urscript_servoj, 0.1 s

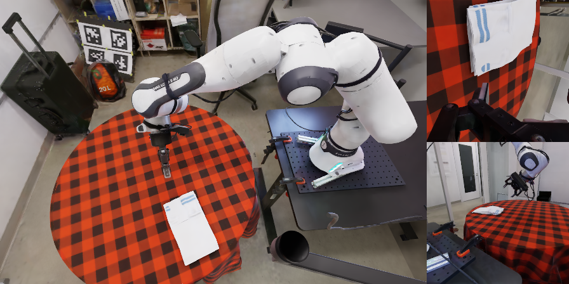R joints 0 47 -13 -84 57 101 -50, 672 65 178, -8 75 -66, -19 64 75, 88. Camera 528 390 896, -4 -53 -84, -100 8 0
servoj([-0.0004, 0.8251, -0.2306, -1.4591, 0.9879, 1.7665, -0.8800])
rq_move(0)

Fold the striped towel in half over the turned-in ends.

servoj([0.0186, 0.8123, -0.2429, -1.4803, 0.9665, 1.8124, -0.8862])
